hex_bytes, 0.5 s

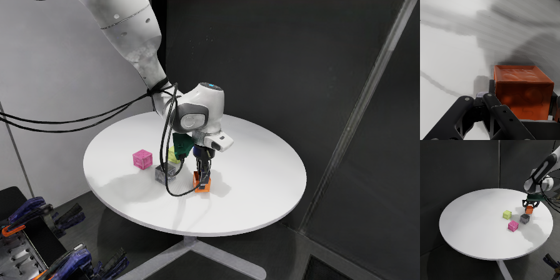R 22 490 606, 0 100 0, -17 0 98, 51. Camera 522, 5 47 88, 99 -11 0

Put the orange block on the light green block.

A06D1F4CE7FB7EF24ADF5
